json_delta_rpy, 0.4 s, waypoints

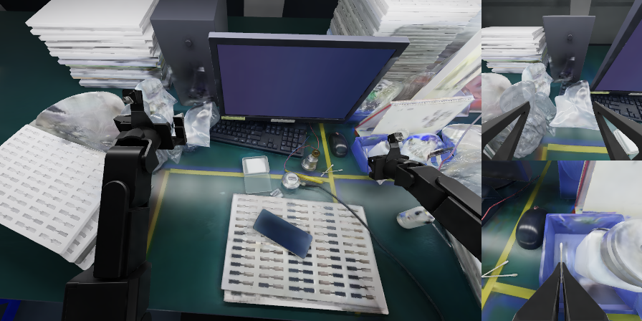R 541 -411 35, 70 9 -70, 12 -99 -1, 3. L 556 223 238, 94 -3 -33, -3 -100 0, 99. Base. Camera 219 24 606, 50 0 -87, -1 -100 -1

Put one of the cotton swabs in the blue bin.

{"right": {"position": {"x": 0.6, "y": -0.5, "z": 0.7}, "rotation": {"roll": -0.1, "pitch": -0.2, "yaw": 0.0}, "grip": 0.18}, "left": {"position": {"x": 0.1, "y": 0.0, "z": 0.1}, "rotation": {"roll": 0.0, "pitch": 0.0, "yaw": -0.1}}}
